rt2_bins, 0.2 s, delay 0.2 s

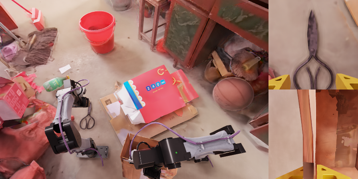R -101 -23 267, -28 24 -93, 91 -24 -34, 3. L 274 395 138, 23 1 -97, 4 -100 0, 44. Camera -115 21 966, 53 3 -85, 3 -100 -2

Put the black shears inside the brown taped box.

0 117 129 121 125 119 134 255 128 128 128 128 128 128 135
